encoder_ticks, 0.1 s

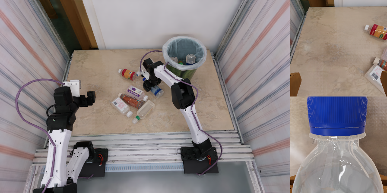R joints 29 145 125 -63 -1 -11, 449 -54 13, 10 8 -99, 63 -78 0, 57. L joints 2 42 51 -43 1 -1, 257 313 264, 82 3 -57, 4 -100 0, 92. Camera -161 -1 969, 49 -1 -87, -2 -100 0
2380,3692,3466,1331,2033,1924,57,2074,2528,2626,1560,2055,2035,92

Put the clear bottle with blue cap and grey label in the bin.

2386,3696,3463,1343,2035,1924,16,2074,2528,2626,1560,2055,2035,93
